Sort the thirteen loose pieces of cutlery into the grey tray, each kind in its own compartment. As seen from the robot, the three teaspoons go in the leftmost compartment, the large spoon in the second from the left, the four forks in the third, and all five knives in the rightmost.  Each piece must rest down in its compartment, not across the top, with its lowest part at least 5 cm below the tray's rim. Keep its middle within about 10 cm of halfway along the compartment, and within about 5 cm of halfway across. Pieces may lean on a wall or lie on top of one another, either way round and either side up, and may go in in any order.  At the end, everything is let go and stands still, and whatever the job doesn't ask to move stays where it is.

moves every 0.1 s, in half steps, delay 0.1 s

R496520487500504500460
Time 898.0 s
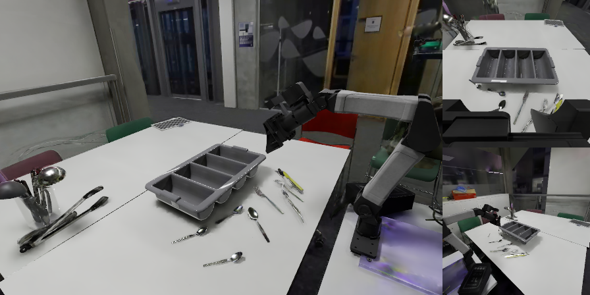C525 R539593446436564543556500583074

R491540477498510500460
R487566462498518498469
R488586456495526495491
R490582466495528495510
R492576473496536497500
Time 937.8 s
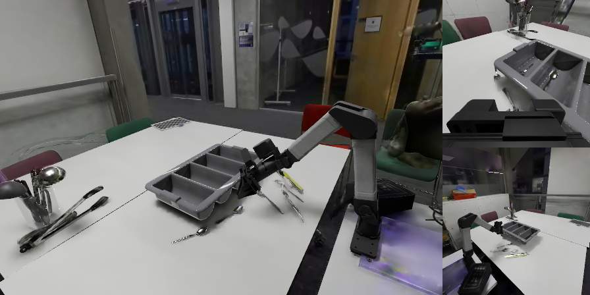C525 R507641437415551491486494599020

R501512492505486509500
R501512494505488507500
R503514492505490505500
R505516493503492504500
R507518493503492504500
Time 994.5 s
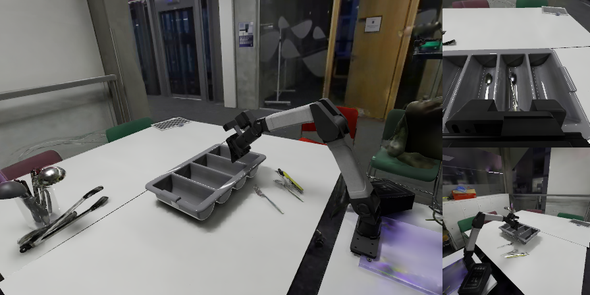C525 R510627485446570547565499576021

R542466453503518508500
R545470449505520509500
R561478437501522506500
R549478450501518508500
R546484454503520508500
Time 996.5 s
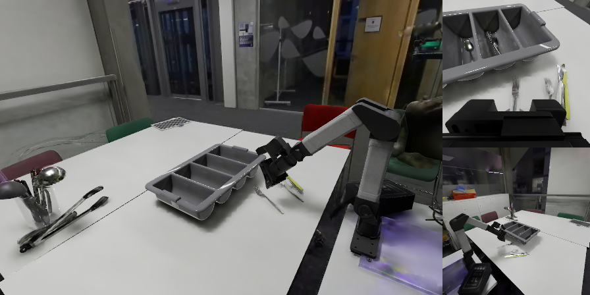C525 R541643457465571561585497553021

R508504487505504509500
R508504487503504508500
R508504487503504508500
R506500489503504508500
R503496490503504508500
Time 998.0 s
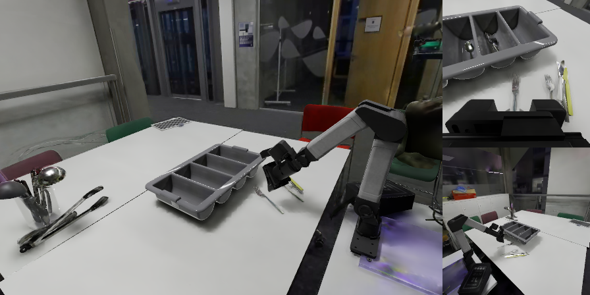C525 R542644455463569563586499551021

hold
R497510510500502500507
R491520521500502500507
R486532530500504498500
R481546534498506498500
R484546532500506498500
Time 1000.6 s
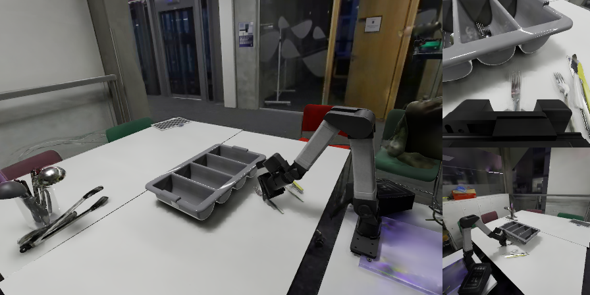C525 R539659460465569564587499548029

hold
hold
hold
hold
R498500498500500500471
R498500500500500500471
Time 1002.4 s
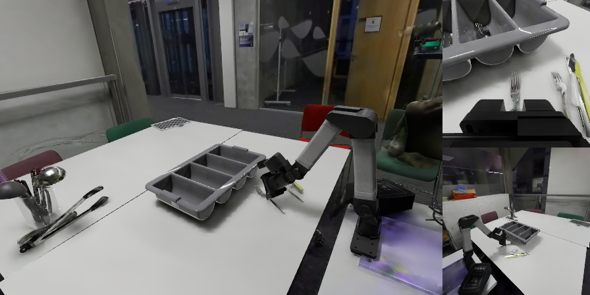C525 R542652458464567565588501548006

R531358476507492507494
R529360478502488500494
R525372479497482492494
R520372483496478487494
R509386493496476487494
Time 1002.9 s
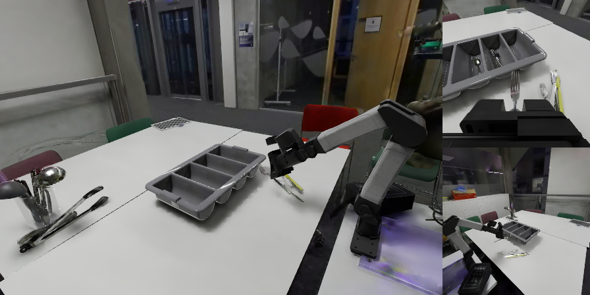C525 R543626458457561566585504552006

R496402501496476487494
R475444519496476487494
R460478531494476487494
R458506531494478487494
R453514534495478489494
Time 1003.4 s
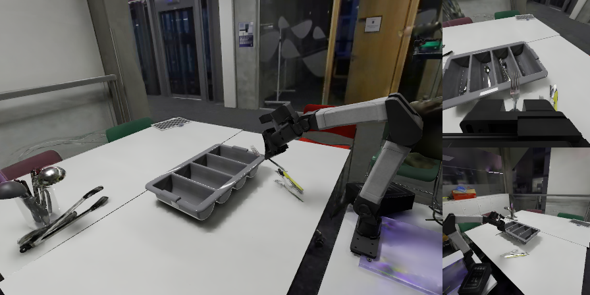C525 R536613464453564560580502561006

R446504539501478496494
R435496550504478501494
R451488538506482503494
R446486541507482505494
R439484546507482505494
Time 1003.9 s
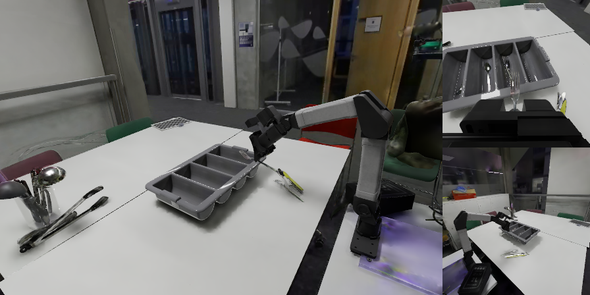C525 R526618471451568554574500568006

R425484561507480507494
R445484547507484507494
R448486544507484507494
R443486547509482505494
R428484559509482507494
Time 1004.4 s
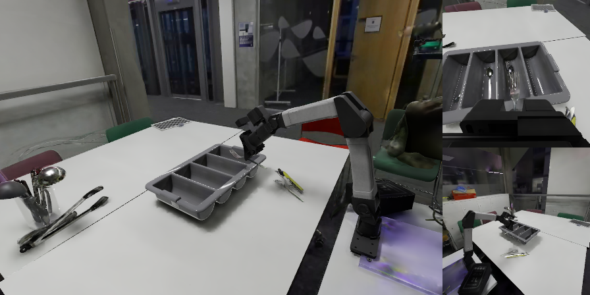C525 R514619481446567550569501573006

R425490561507482505494
R430494557505482505494
R439494550506484503494
R441498547504484501494
R441502547502484498494
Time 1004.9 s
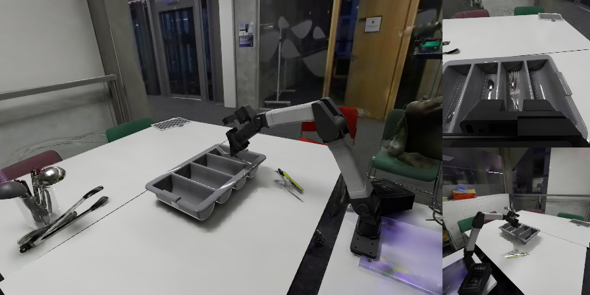C525 R501620492440564548564501577006

R451504538502486498494
R453512536502488498494
R453520536501488496494
R460514529500490498494
R467532522500492498494
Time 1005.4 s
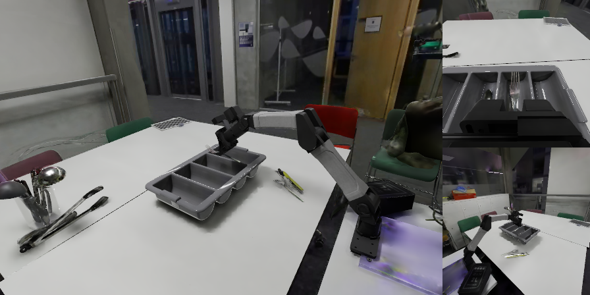C525 R488623502437562547560500580006

R478552511497492494494
R483564510497494494494
R489574505497494494494
R501574496497494494494
R501566496499494494494
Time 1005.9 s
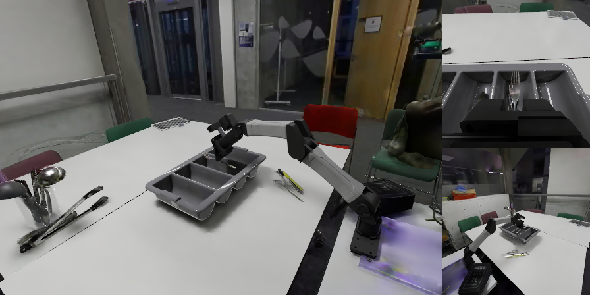C525 R486637503440567543560501580006

R496558499501494496494
R492550503502494498494
R493536505504494501494
R494534503504494501494
R496532503504494501494
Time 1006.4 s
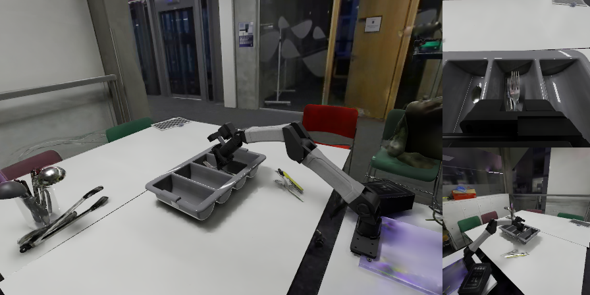C525 R487645503442570542559501580006

R494528503504494501494
R494528501
R494526501
R496526501
R496522501
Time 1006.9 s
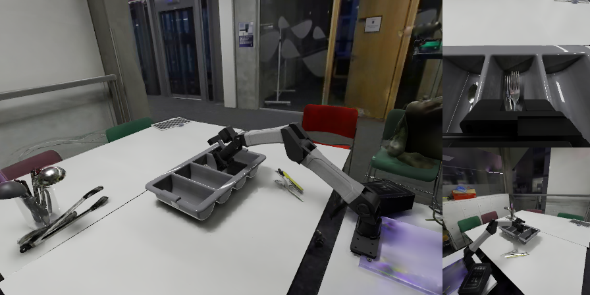C525 R486649503442569542559501581006

R498524502
R496524499
R496520501
R496514499
R496510501
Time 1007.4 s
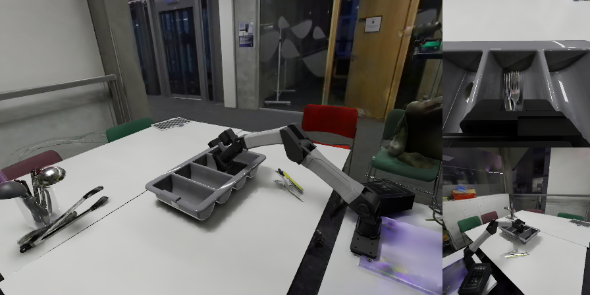C525 R487652503442570542559501581006

R496508501
R496506501
R496506501
R496506499
R498506498
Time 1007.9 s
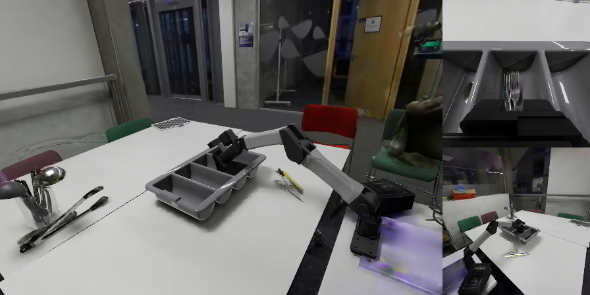C525 R486653503441569542558500582006

hold
hold
hold
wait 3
R502498500498502500515
R500496500498502500515
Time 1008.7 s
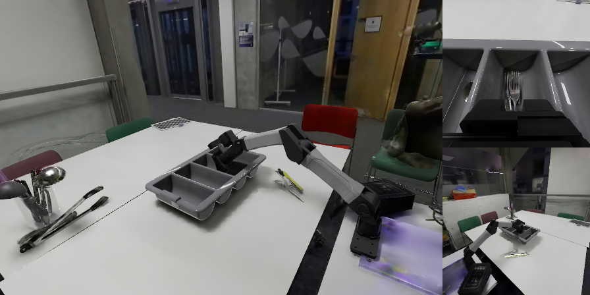C525 R486653503440569542557500582015

R506470497500502500515
R511446493502500502500
R524406485
R535366476
R526360485505500507500
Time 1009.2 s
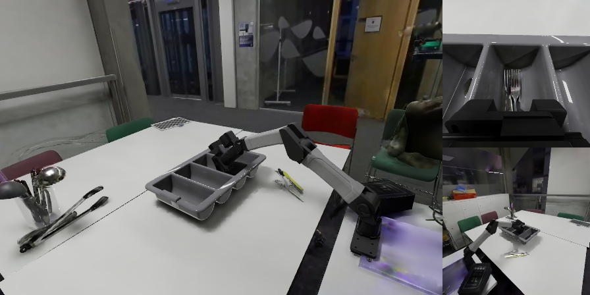C525 R489649500442571540557500582022

R539342481507504509500
R560352472505506507500
R586390461500510500500
R594410462500514500500
R593426466500516500500
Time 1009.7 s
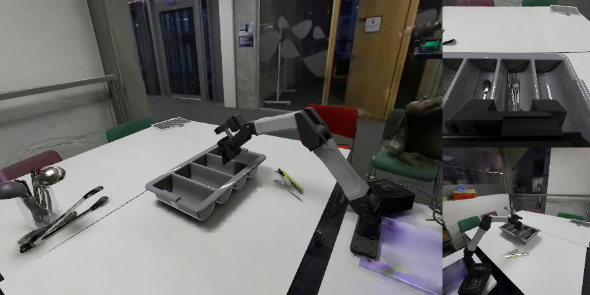C525 R498630494440568542558500582022

R565444478500514502500
R563452482503518504500
R569458481503520504500
R589462471501524504500
R566452487505520507500
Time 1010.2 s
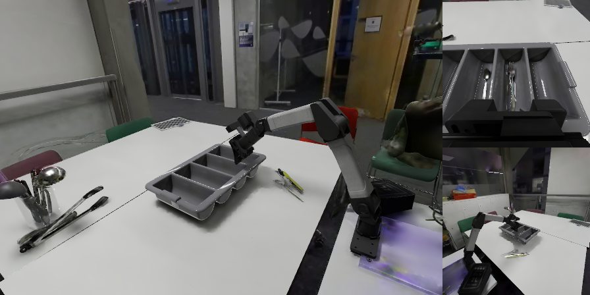C525 R515629486447572544564501577022

R564448492509522509500
R566454491511524509500
R582466478507526507500
R564468486505522507500
R562470492507524507500
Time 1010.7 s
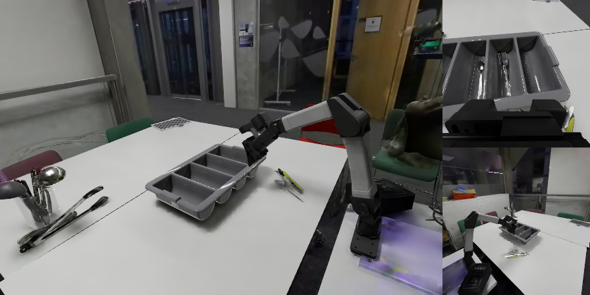C525 R527629481451572549571500571022

R564478490509524509500
R582488478507526507500
R564484486505522507500
R560484492507522507500
R558490491509524507500
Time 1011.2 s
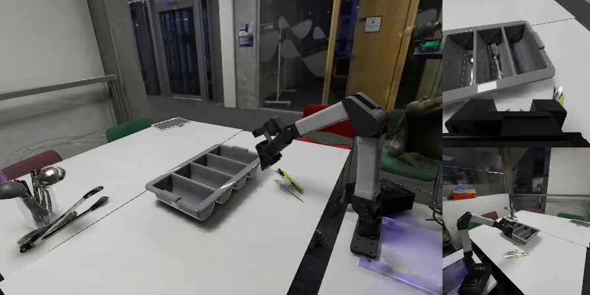C525 R539632477456572554578500563022

R573504479507526507500
R560498488505522505500
R558498491507522507500
R557498493509520509500
R571508485509522507500
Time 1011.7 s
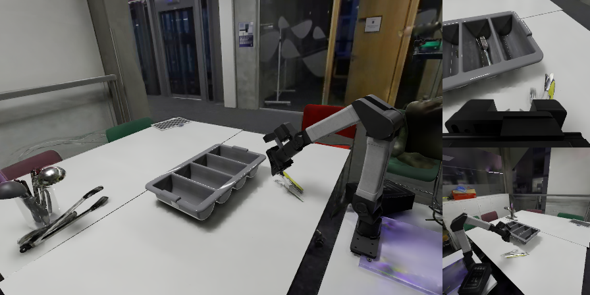C525 R553639471463572558584499554022

R554500491507518507500
R545498496509516507500
R536492499511514508500
R541496495509514507500
R539496497507514505500
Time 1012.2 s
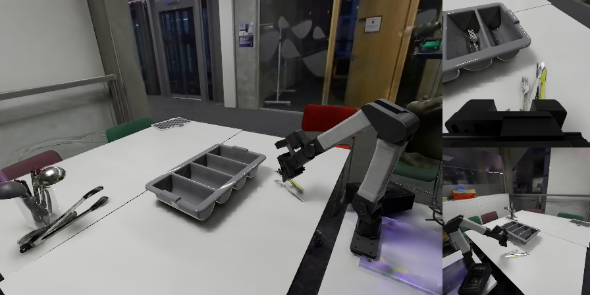C525 R562643468466572561587499549022

R530492502507512507500
R524488503507510507500
R520486503507508505500
R516486500507506505500
R514488500507504505500
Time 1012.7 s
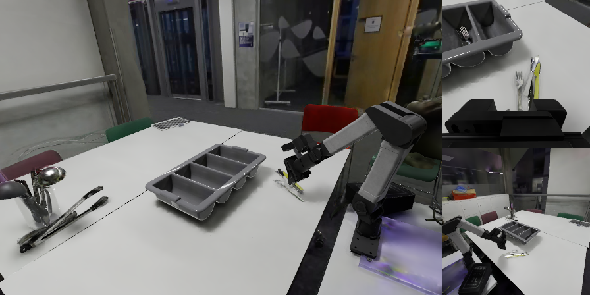C525 R567645467468571563589499546022

R516490500505504505500
R518490500505504505500
R512488502505504505500
R508484503505502505500
R501482504506500503500
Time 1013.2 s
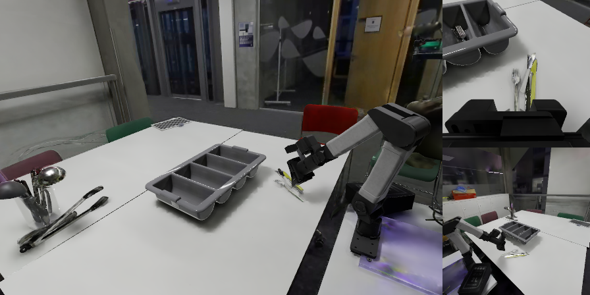C525 R570647466470571564590500543022

R501482504506500503500
R501482504506502503500
R501482504506502503500
R501486504
R502492502
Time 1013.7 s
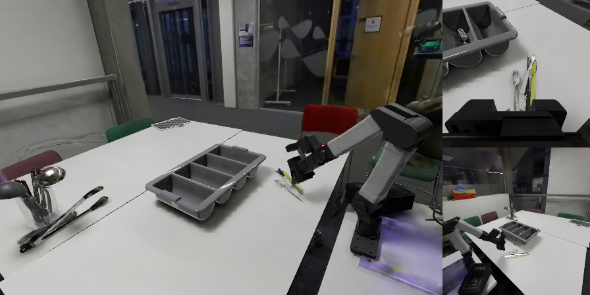C525 R570645466468569565590500544022

hold
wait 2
R497508510500500500506
R493516519500498500506
R490524531500498500505
R485530538
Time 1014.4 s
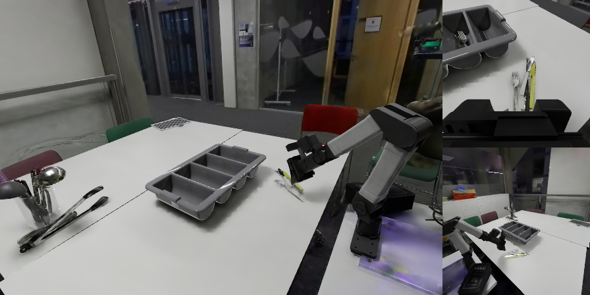C525 R570647468470569565590500543028

R480528542
R476522545506494503500
R476518541507494505500
R479518534507496505500
R482510526507496505500
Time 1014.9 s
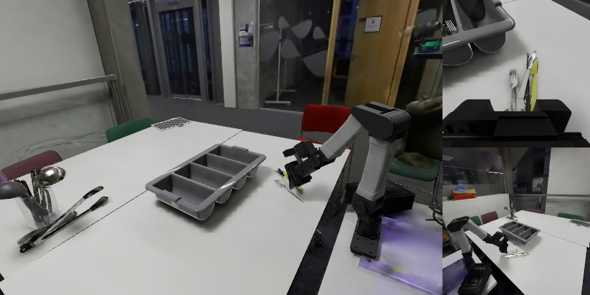C525 R569655472470571563590500543028

R485510520507496505500
R488512515506498503500
R493518509
R496526501
R499528496
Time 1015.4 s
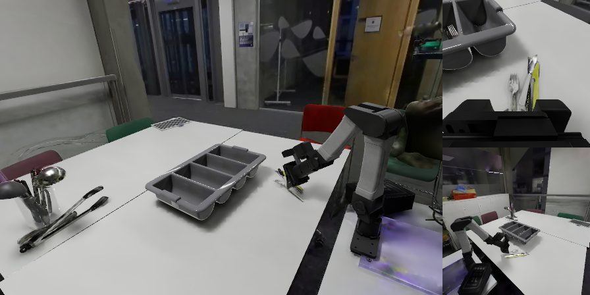C525 R568656475468568566590500544028

R499524496
R499520496
R498516498
R498516498
R499516496
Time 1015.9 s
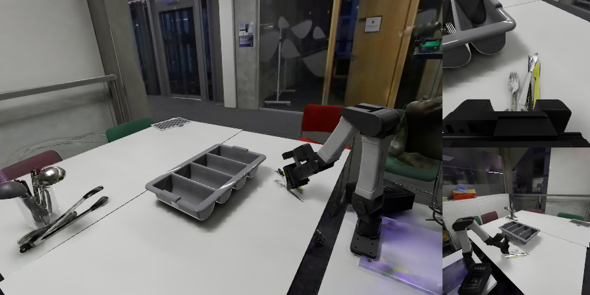C525 R568657474468568566590500544028

R499514496
R499514496
R499514496
R499514496
R501512494
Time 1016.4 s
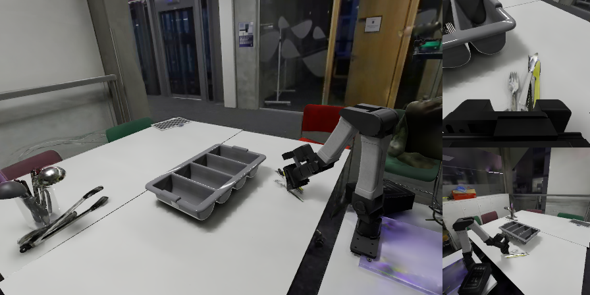C525 R568658474468568566590500544028

R501506496
hold
hold
hold
R500500502500498500472
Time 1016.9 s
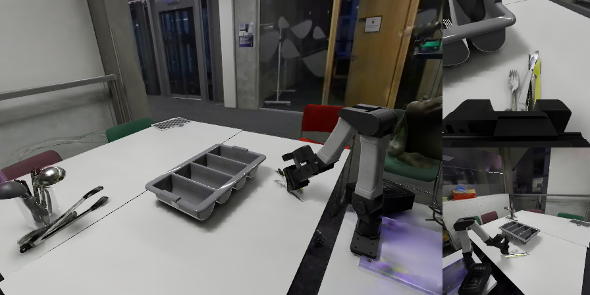C525 R568659474468569565590500544022

R500500502500500500472
R498500502500500500485
R498500500500500500491
R500500502500500500491
R500500500500500500491
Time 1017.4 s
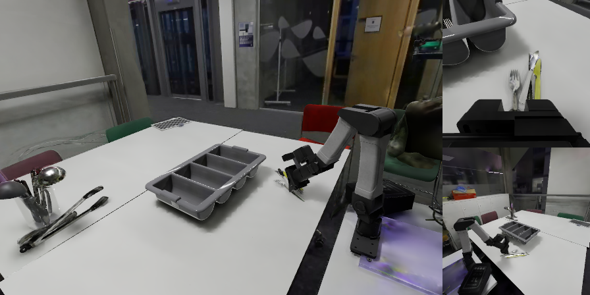C525 R568659473468569565590500544009

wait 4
R497470504502500502491
R497440508
R495398507504498503491
R491360511505496505491
R491344507504490503491
R497352494498486498491
R487384488491482493491
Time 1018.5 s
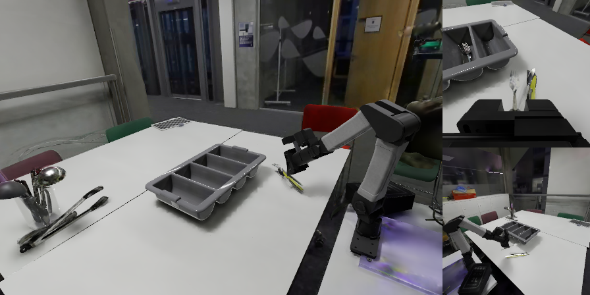C525 R564633479463562569588500547009

R476412485485482490491
R453452490483480490491
R436482496485480492491
R428504497485480492491
R425512500489482494491
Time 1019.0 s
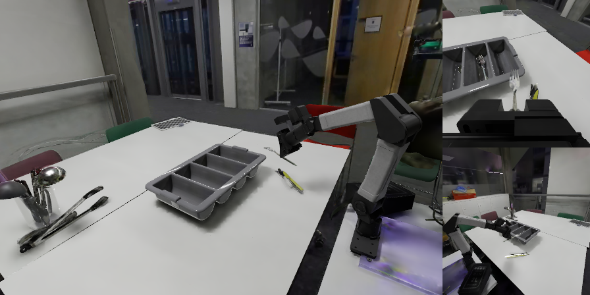C525 R555621481458566562583500556009

R422502512492484497491
R415494521498482500491
R437488516500486500491
R438490514500486500491
R433492515500486500491
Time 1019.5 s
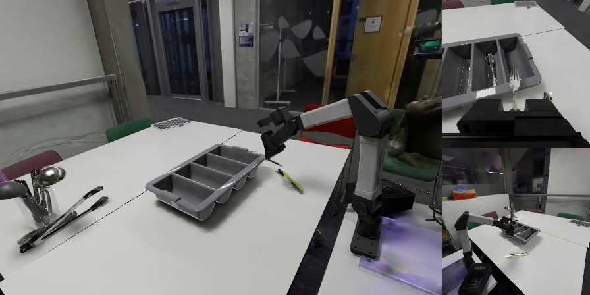C525 R541623485453568556577500564009

R414492523500482500491
R434494513500486500491
R436494512498486500491
R434494513498486500491
R420494522498484500491
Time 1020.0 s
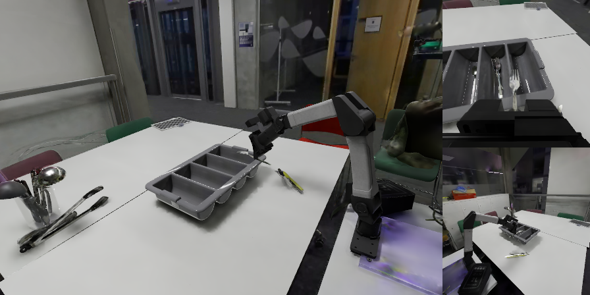C525 R527624490449568552572500570009

R413496519498482500491
R415500515498482498491
R426500512496484497491
R426500512496486497491
R424502512496486497491
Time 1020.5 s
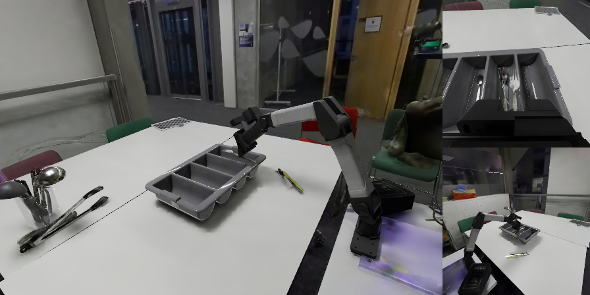C525 R510624497444568548565500576009

R434502507496488497491
R432504507496488497491
R432506507495488495491
R447504505495490495491
R449518501495492495491
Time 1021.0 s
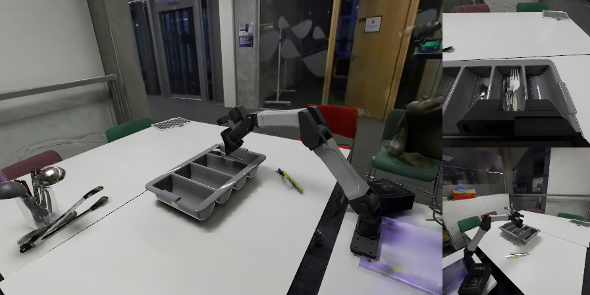C525 R494624503440566545560500580009

R452534496493494493491
R458556496493496493491
R473576488493496493491
R499586478491498491491
R504580484495500493491
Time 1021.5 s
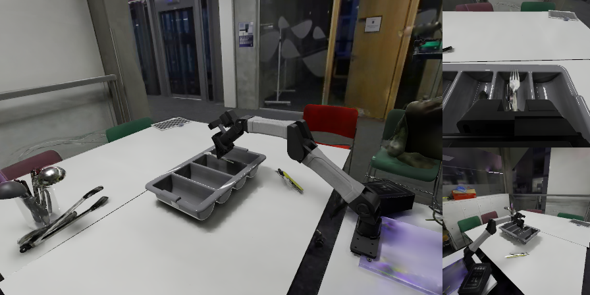C525 R488635504441569542558500582009

R499554492
R490516503507500509491
R480482512512500514491
R480474512512500514491
R483470510511500511491
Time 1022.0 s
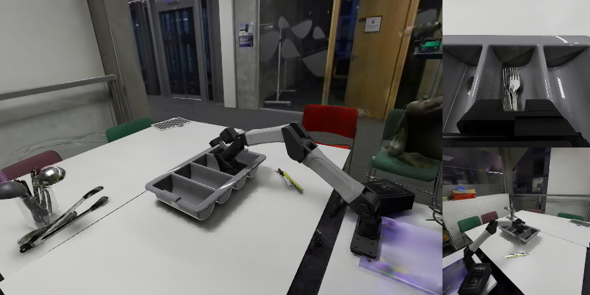C525 R490651501444573539558501582009

R487474506509500509491
R490476503507500509491
R492482499505500507491
R496484497505500505491
R497480496
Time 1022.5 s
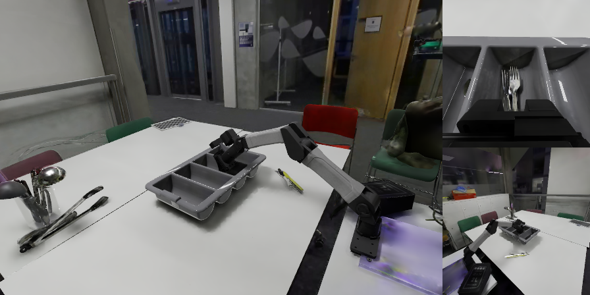C525 R489653503442570541558500582009

R499484496
R499486494
R501486494
R501486492
R503486490
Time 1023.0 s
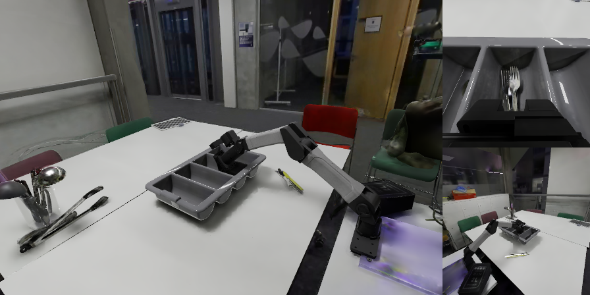C525 R488653503441569542558500582009

R503486490
R503486490
R505486491
R503486490
R503486490
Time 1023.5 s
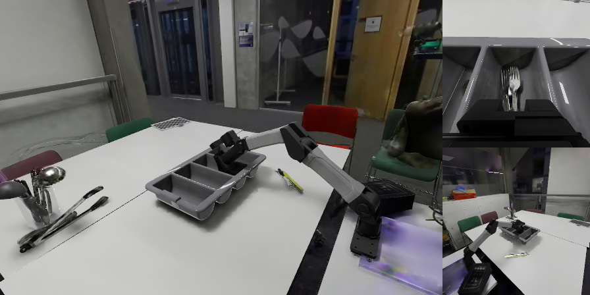C525 R489653503441569541558500582009

R499486494
R498486498
R496484501
R495484505
R495484505
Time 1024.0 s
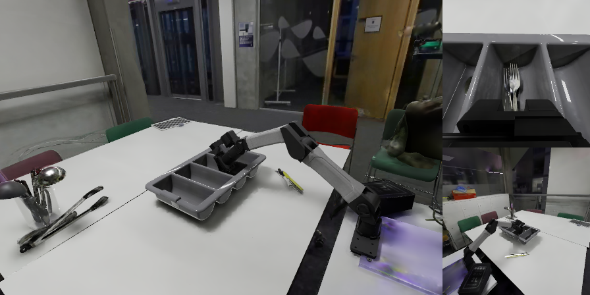C525 R489653501442571540557500582009

R495486507
R495488507
R495492505
R495494505
R495494505
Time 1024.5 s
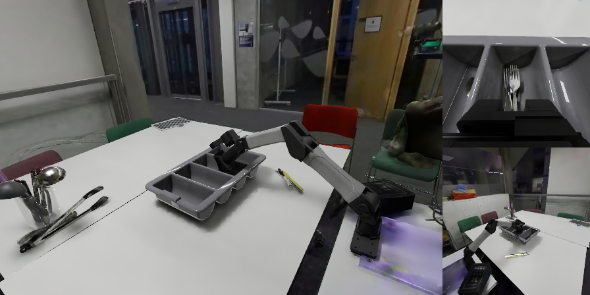C525 R489652501441570540557500582009

R495494505
R497496506
R497496506
R497498504
R497498504
R497498504
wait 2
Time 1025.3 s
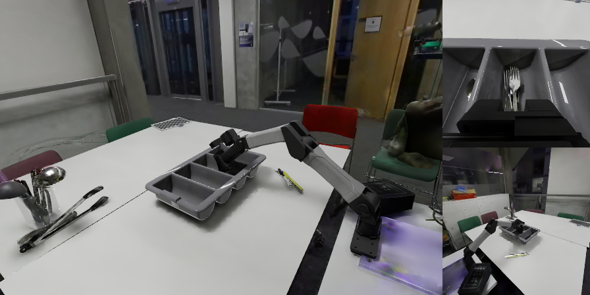C525 R488651502440569541557500582009

R502506500
R502506498
R502506498
R502506498498500500514
R502504498498500500512
R511482493498500500512
R520464486
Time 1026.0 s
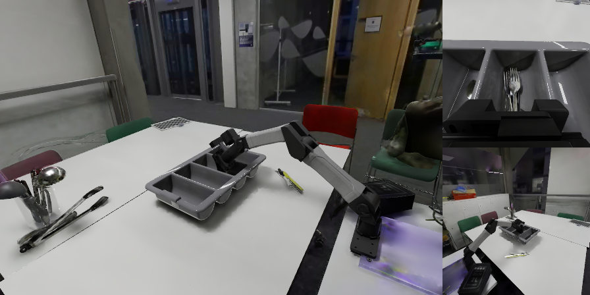C525 R488651502440569541557500582021

R533430478
R542404469
R559392463498504498500
R578398460497508496500
R596436462493514493500
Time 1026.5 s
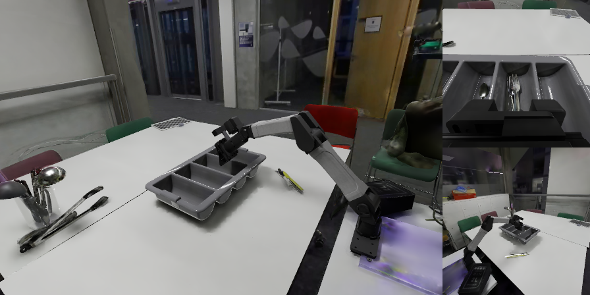C525 R494627497437564545558499582021

R603472469489520491500
R604500475487524488500
R606522480487528488500
R608526480489532491500
R605522482493532495500
